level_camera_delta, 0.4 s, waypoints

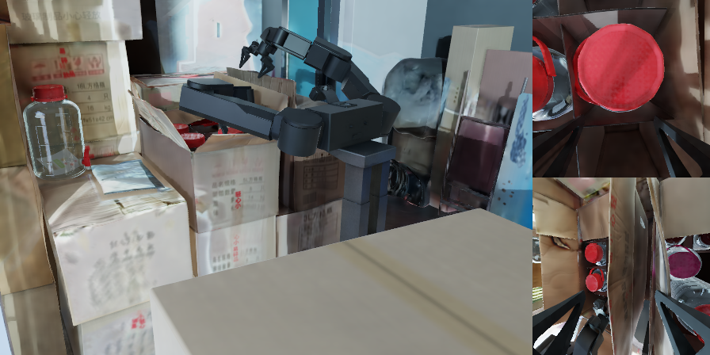R -68 258 2047, -55 83 6, 76 47 45, 100. L -119 487 1829, -15 93 34, 91 -1 41, 99. Camera 1343, 0 34 94, 100 0 0

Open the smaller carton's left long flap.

R487492490501499501499 L499510504500500501501
